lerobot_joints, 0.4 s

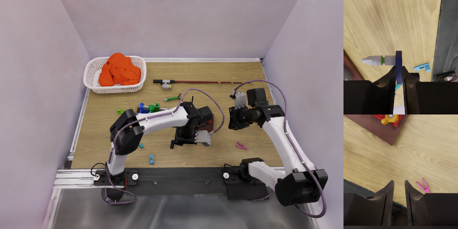R joints 6 59 51 -56 -15 -10, 204 -242 144, 40 32 -86, 38 -91 -16, 18. L joints -64 112 91 -71 8 36, 144 7 89, -14 -3 -99, -97 19 14, 10. Camera -183 49 938, 49 -1 -87, -1 -100 1
{"right_j1.pos": 5.8, "right_j2.pos": 58.7, "right_j3.pos": 51.2, "right_j4.pos": -55.9, "right_j5.pos": -15.5, "right_j6.pos": -10.4, "right_grip.pos": 21, "left_j1.pos": -64.0, "left_j2.pos": 112.0, "left_j3.pos": 90.6, "left_j4.pos": -70.9, "left_j5.pos": 8.1, "left_j6.pos": 36.4, "left_grip.pos": 11}

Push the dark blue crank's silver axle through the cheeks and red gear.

{"right_j1.pos": 5.8, "right_j2.pos": 58.7, "right_j3.pos": 51.2, "right_j4.pos": -55.9, "right_j5.pos": -15.5, "right_j6.pos": -10.4, "right_grip.pos": 21, "left_j1.pos": -54.1, "left_j2.pos": 99.0, "left_j3.pos": 78.0, "left_j4.pos": -72.2, "left_j5.pos": 13.0, "left_j6.pos": 41.8, "left_grip.pos": 0}
